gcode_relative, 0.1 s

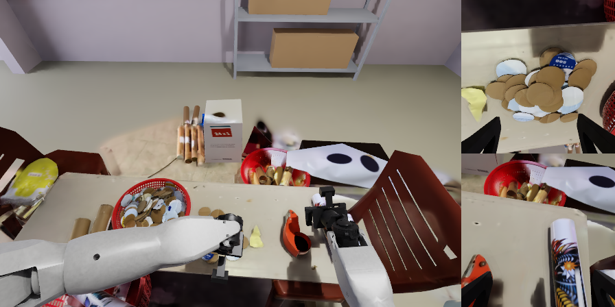R 587 -271 140, 77 -5 -63, 4 -99 13, 89. L 440 82 151, 19 10 -98, 9 99 12, 67. Base. Camera 158 60 880, 69 0 -73, 0 -100 1

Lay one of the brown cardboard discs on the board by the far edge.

T2 G91 G1 X0.0 Y0.0 Z0.0 A0.0 B0.0 C0.0 S68.8
M100 (base) 5.1 0.0 0.0
